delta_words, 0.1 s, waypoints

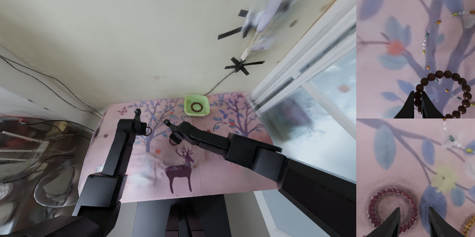R -9 586 210, -21 96 17, 61 0 79, 31. L -215 555 232, 0 97 25, 100 0 -1, 8. Base. Camera 612, 0 87 50, 100 0 0

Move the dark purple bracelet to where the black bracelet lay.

R right 3 down 9 away 3 tipaway 0 open 1 L down 1 near 1 ccw 1 close 8 B500500500
